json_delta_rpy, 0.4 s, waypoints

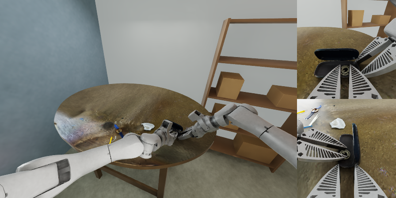R 448 -194 18, 35 49 -80, 81 -58 0, 41. L 463 -143 28, 70 -52 -50, -59 -81 0, 23. Base. Camera -109 25 609, 87 0 -50, 1 -100 1

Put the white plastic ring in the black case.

{"right": {"position": {"x": 0.0, "y": 0.1, "z": -0.2}, "rotation": {"roll": 0.0, "pitch": 0.1, "yaw": 0.0}, "grip": 0.29}, "left": {"position": {"x": 1.9, "y": -1.6, "z": -2.7}, "rotation": {"roll": -0.1, "pitch": -0.1, "yaw": 0.0}, "grip": 0.15}}
